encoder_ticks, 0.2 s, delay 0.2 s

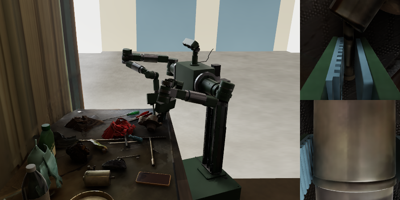R joints 6 79 -7 -122 77 61 36, 253 -42 35, 8 41 -91, 98 -18 1, 52. L joints -18 88 9 -129 -89 67 -59, 254 46 30, 8 -18 -98, -93 -38 -1, 8. Camera 947 1676 818, -32 -88 -34, -94 34 0
2119,2951,1971,655,2929,2746,2457,52,1844,3045,2150,586,1039,2808,1375,8

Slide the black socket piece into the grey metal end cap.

2119,2951,1971,655,2929,2746,2457,30,1843,3054,2149,591,1039,2810,1367,0
